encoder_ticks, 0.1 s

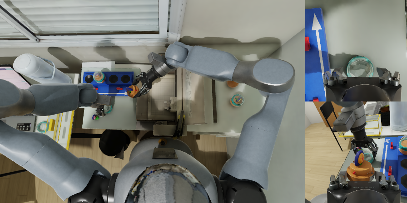R joints -145 -69 93 82 79 -10 -51, 385 150 162, -39 70 -60, 92 28 -27, 64. L joints 109 52 -31 -115 -49 14 21, 331 326 15, 0 0 -100, -99 11 0, 81. Camera 145 9 1002, 22 5 -97, 1 -100 -5
401,1265,3108,2980,2943,1931,1470,64,3293,2636,1697,743,1491,2206,2291,81

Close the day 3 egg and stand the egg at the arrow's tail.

401,1265,3108,2980,2943,1931,1470,23,3293,2636,1697,743,1491,2206,2291,40
